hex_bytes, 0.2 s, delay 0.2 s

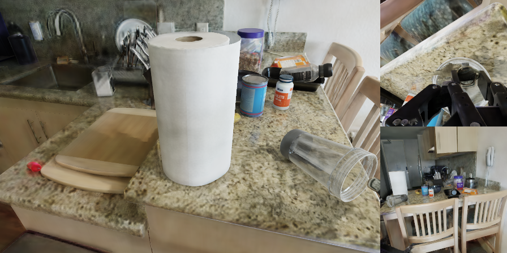R 317 291 267, -8 77 63, -83 30 -47, 31. Camera 369, -1 53 85, 100 3 0

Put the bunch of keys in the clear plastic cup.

79880489D7F9758804FF6
